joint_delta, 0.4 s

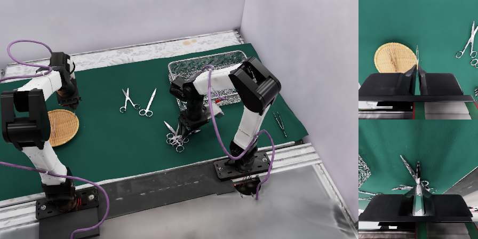R joints 35 88 45 -48 -1 114, 179 -137 21, -1 0 -100, -98 -20 1, 10. L joints -10 92 64 -35 -5 -10, 352 254 92, 47 1 -88, 3 -100 0, 5. Camera -510 49 1008, 60 -14 -78, -23 -97 0

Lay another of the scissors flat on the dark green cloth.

R500500500500500500490 L608476467483542580495
